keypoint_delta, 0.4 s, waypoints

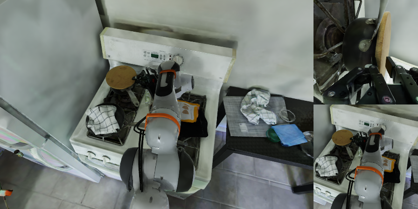R -124 755 655, -86 36 35, -32 -93 15, 20. Camera 891, 0 84 54, 100 0 0

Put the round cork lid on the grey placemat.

R496504503506508501501500503
